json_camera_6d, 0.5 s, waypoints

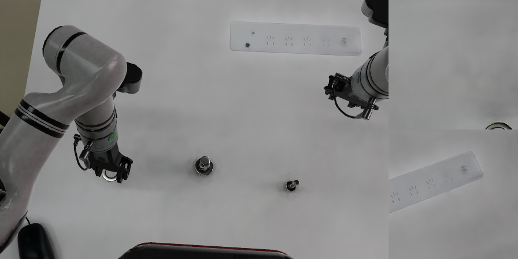R 262 -55 693, 10 7 99, 91 39 -12, 28. L -157 80 737, -8 50 86, 96 29 -8, 35. Camera 801, 0 -28 -96
{"right": {"position": [0.262, -0.055, 0.693], "rotation": [0.398, -0.917, 0.021, 0.912, 0.393, -0.117], "gripper": 0.028}, "left": {"position": [-0.157, 0.080, 0.737], "rotation": [0.286, -0.820, 0.496, 0.955, 0.285, -0.079], "gripper": 0.035}}

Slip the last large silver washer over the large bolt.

{"right": {"position": [0.262, -0.055, 0.693], "rotation": [0.398, -0.917, 0.022, 0.912, 0.393, -0.117], "gripper": 0.029}, "left": {"position": [-0.019, 0.079, 0.709], "rotation": [-0.235, -0.834, 0.499, 0.970, -0.233, 0.068], "gripper": 0.030}}
